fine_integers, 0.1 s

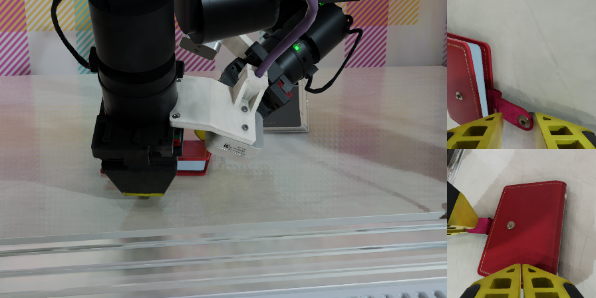R 224 -4 31, -29 77 -57, 92 7 -39, 0. L 139 59 19, 53 -5 -85, -84 12 -53, 23. Camera -373 65 197, 94 -14 -30, -14 -99 0
22388,-393,3146,-16509,-14576,-4062,0,13911,5903,1870,-17770,20332,-5610,2272

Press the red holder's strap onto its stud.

21307,-941,2072,-16897,-14365,-3416,0,14396,4691,4170,-17970,20250,-6310,2200
